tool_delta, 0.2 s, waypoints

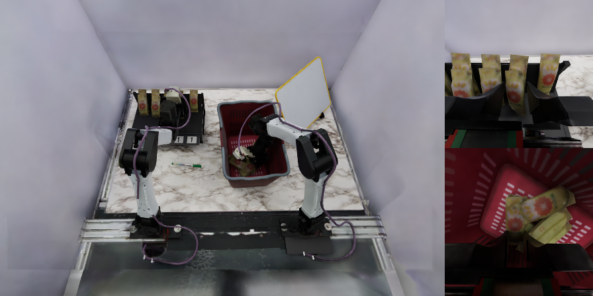R 147 918 446, -36 86 -35, -54 11 83, 30. L -209 832 730, 3 16 99, 100 -3 -3, 52. Camera 957, 0 87 50, 100 0 0

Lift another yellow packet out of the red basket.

R516495477499499499494 L512509473498501500501
